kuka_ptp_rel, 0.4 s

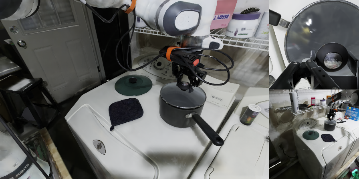R joints -10 24 -15 -92 5 115 -16, 622 -252 158, -1 0 -100, 14 99 0, 55. Camera 162 -469 500, 53 62 -58, 73 -68 -6

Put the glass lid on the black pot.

PTP_REL {A1 -0.01, A2 0.58, A3 -0.02, A4 -0.22, A5 0.19, A6 0.58, A7 -0.09}
GRIP(15.2)
